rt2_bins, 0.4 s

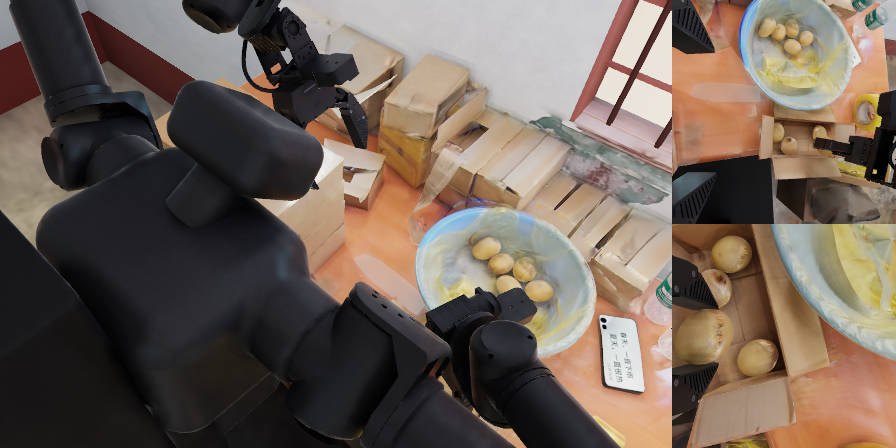R 203 -266 105, 2 1 -100, -34 -94 -1, 53. L 284 43 347, 7 -47 -88, -100 0 -8, 108. Camera -174 -377 1011, 45 42 -79, 69 -73 0

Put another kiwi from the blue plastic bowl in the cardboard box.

0 128 127 91 128 128 128 144 128 128 128 128 128 128 0
